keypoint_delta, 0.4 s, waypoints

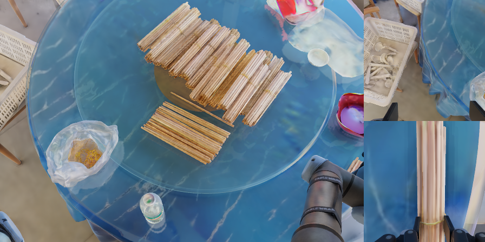R 525 1207 310, -3 100 5, 79 5 -60, 33. L -625 818 437, 7 87 49, 98 3 -18, 88. Camera 1223, 0 91 42, 100 0 0

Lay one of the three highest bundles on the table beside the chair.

R500502500488498508510500491
